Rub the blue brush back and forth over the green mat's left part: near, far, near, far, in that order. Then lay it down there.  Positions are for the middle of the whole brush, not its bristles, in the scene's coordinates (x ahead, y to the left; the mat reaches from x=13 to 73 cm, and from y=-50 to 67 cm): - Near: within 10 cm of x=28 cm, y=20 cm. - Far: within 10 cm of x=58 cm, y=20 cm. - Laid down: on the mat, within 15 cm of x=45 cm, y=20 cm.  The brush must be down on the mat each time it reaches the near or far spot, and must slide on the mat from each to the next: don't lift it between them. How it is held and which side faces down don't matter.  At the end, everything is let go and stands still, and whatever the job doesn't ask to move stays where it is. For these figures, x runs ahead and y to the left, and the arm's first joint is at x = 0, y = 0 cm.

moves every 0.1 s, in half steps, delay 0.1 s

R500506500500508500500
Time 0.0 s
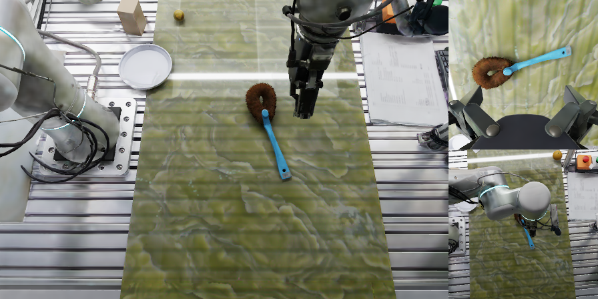C569 R536637330500600499498502600094e429486322

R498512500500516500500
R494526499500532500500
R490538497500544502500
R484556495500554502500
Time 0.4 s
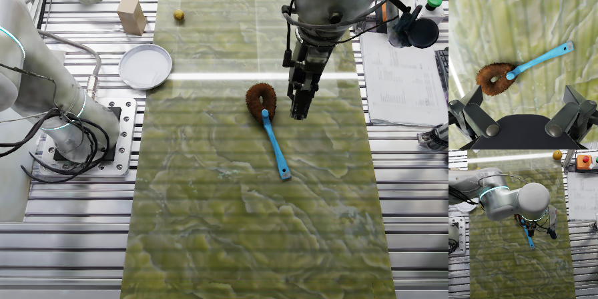C569 R536640330501600499517501599094e430486323

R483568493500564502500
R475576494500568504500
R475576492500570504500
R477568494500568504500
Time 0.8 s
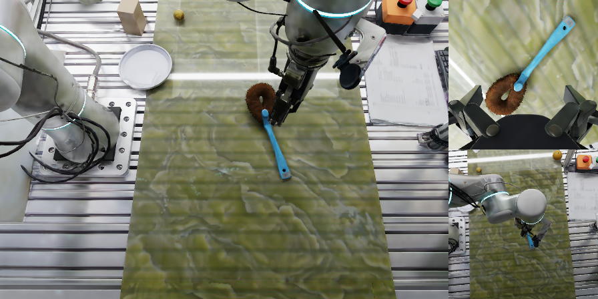C569 R534653330501600499567500574094e438488324

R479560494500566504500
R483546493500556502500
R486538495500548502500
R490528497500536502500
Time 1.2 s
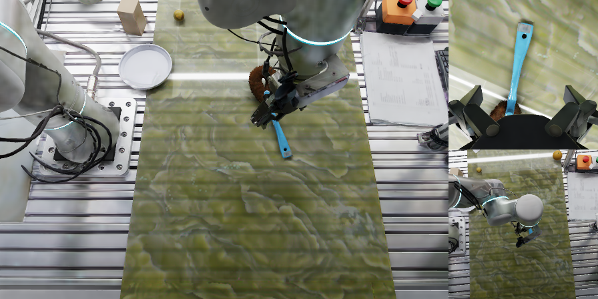C569 R531662329500600500592500538094e444489327

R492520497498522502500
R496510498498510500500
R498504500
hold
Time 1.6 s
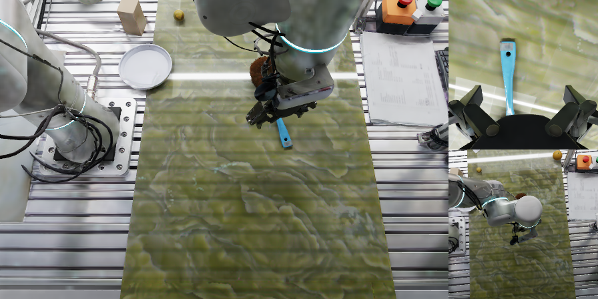C569 R530664329499600500596501529094e446490328

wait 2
R501502512
R500502526
R503504558500500500500
R505506582502502500500
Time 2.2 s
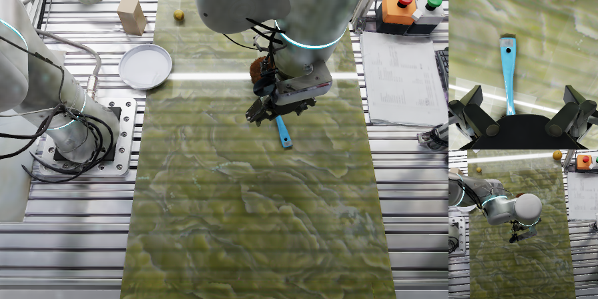C569 R530665332499600499596501527094e447490329

R506506588
R507504580
R505502558500500500500
R503502540
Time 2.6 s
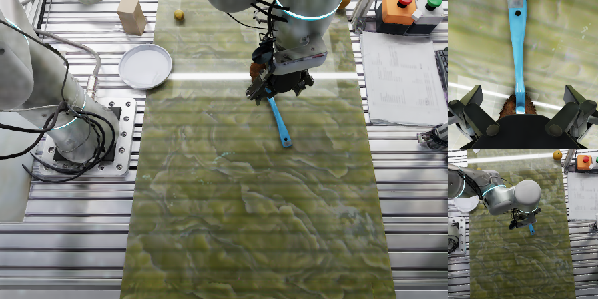C569 R531666346499600500597501526094e448491333

R502502518
R501500508
hold
hold
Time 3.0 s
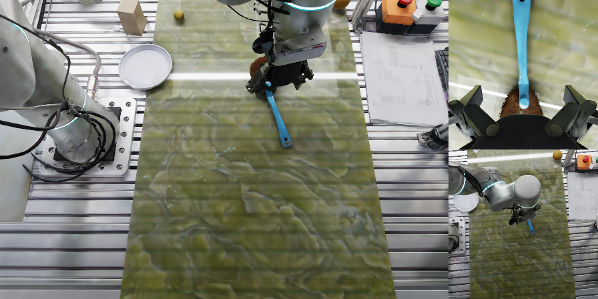C569 R531666350499600500597501526094e449492334

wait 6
R502512500
R504524500500502500500
R502544496
R501556494500504500500
R497556492
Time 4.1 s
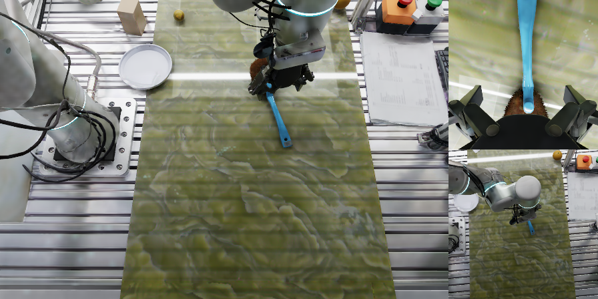C569 R533671351500600500597500525094e453494336

R491550491
R491536493498502502482
R494524495498502502482
R496512496500500502460
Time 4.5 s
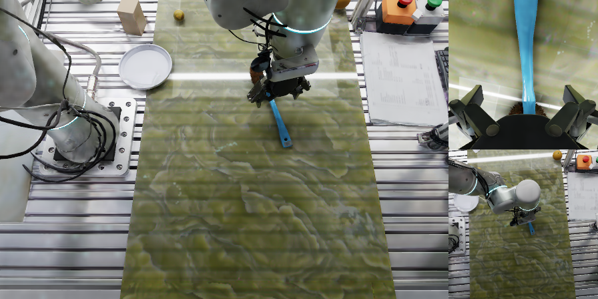C569 R533679350500600500597500524085e460497339

R500506496500500500460
R502502496500502500460
R500502496500502500460
R500502496500502500460
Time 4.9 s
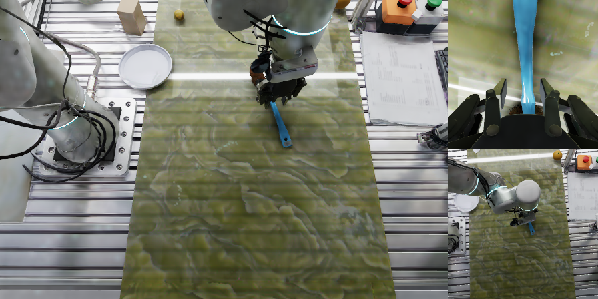C569 R532680350499600500597501524033e461498340

R500502496500502500467
R498502496500500500483
R498502496500500500486
R498502496500500502486
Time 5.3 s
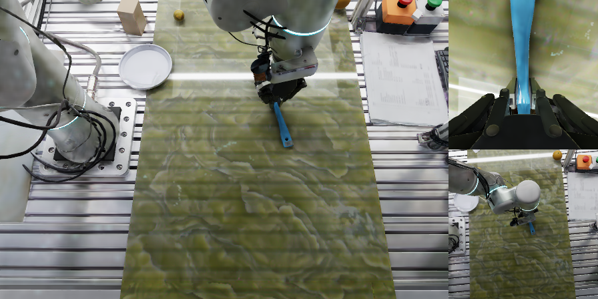C569 R533680350500600500597500524015e461498340

R498500496500500502486
hold
hold
hold
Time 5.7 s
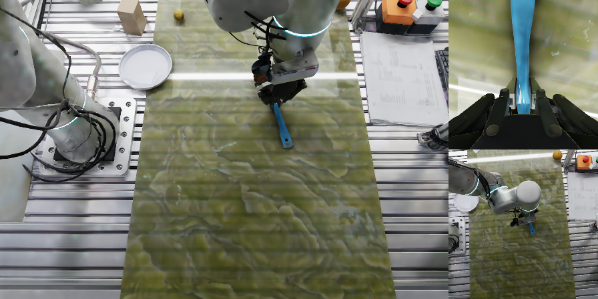C569 R533680349499600500597501524015e460498339

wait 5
R498484502
R496468502
R476440522
R453422540
R415436564
